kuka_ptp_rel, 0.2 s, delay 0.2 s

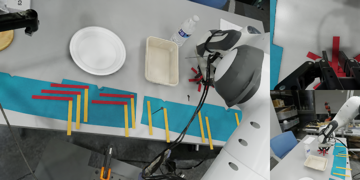R joints -9 57 -8 -88 8 143 43, 654 -182 28, -4 -1 -100, 89 46 -4, 27. Camera 53 246 865, 45 -17 -88, 27 -91 31

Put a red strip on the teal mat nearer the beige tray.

PTP_REL {A1 0.01, A2 0.33, A3 0.00, A4 0.23, A5 -0.03, A6 0.13, A7 0.08}
GRIP(26.4)
